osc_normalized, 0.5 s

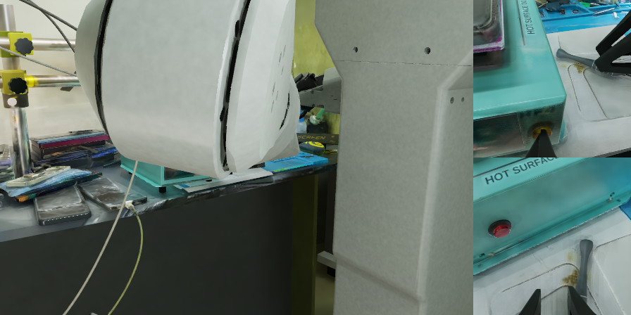R 433 30 42, 35 70 -62, 88 -47 -3, 18. L 350 115 52, 89 -19 -42, -21 -98 0, 0. Camera -350 567 273, 79 -56 -25, -58 -82 0

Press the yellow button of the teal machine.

[-0.068, 0.098, 0.032, 0.244, -0.103, 0.460, 0.93, 0.000, 0.000, 0.000, 0.000, 0.000, 0.000, 1.00]
